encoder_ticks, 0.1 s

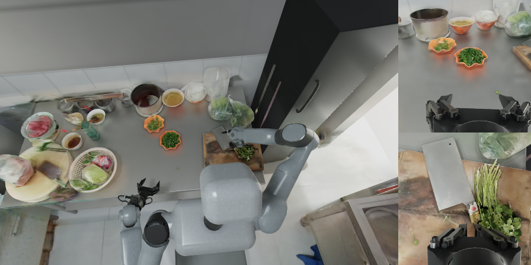R joints 58 57 -120 102 158 -21 38, 492 -227 127, 20 -7 -98, 8 -99 9, 13. L joints 117 -69 -71 -137 -25 33 31, 296 321 191, 78 -23 -57, -28 -96 1, 89. Camera -88 39 1430, 48 -2 -87, -9 -100 -2
2707,2694,677,3213,3848,1804,2476,13,3379,1265,1239,488,1767,2426,2399,89

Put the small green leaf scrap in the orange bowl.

2677,2801,718,3167,3938,1764,2572,14,3379,1265,1239,488,1767,2426,2399,89
